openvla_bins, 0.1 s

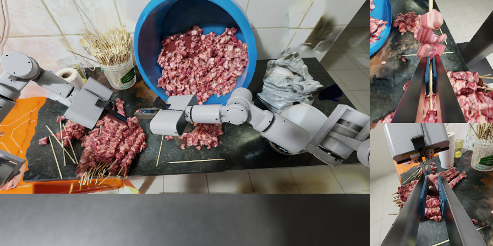R -150 -32 596, -89 -3 45, 36 -65 67, 13. L -217 -4 656, 74 47 48, -17 82 -54, 2. Base. Head 0 56. Camera 710, 0 -56 -83

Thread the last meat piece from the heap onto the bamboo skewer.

128 128 128 128 128 128 30 128 128 128 128 128 128 0 128 128 128 128 128
